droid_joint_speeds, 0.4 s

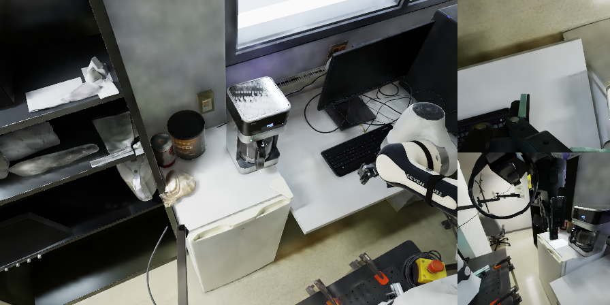R joints -11 -30 -8 -150 -5 122 3, 364 -126 356, 4 -1 -100, 30 95 0, 75. Camera 78 532 1267, 53 -26 -81, -44 -90 0

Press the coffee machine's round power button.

[-0.10, 0.29, 0.64, 0.07, -0.26, 0.63, 1.17, 0.52]
